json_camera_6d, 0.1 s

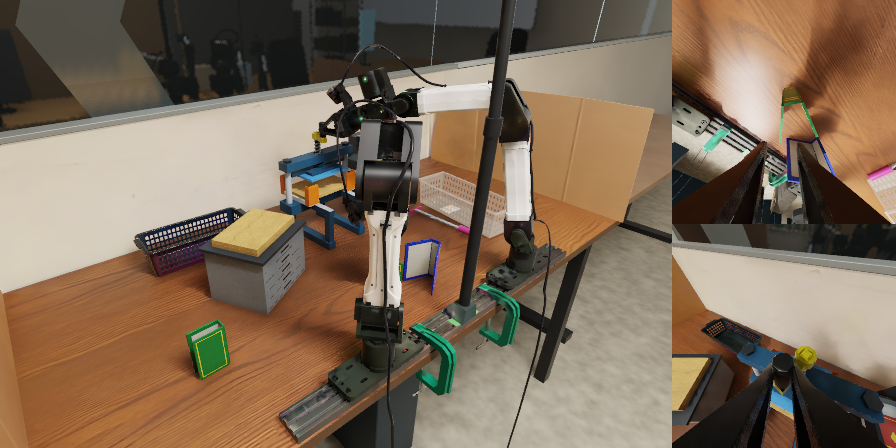R -31 -261 1156, -84 15 52, 41 -44 80, 18. L 125 43 972, 1 88 47, 12 -47 87, 33. Camera 646, -1 -88 -47
{"right": {"position": [-0.031, -0.261, 1.156], "rotation": [-0.350, -0.883, -0.312, 0.410, -0.444, 0.797], "gripper": 0.018}, "left": {"position": [0.125, 0.043, 0.972], "rotation": [-0.992, -0.048, 0.115, 0.124, -0.469, 0.874], "gripper": 0.033}}

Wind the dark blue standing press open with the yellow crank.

{"right": {"position": [-0.024, -0.265, 1.157], "rotation": [-0.343, -0.890, -0.299, 0.407, -0.428, 0.807], "gripper": 0.000}, "left": {"position": [0.125, 0.043, 0.972], "rotation": [-0.992, -0.048, 0.115, 0.124, -0.468, 0.875], "gripper": 0.032}}
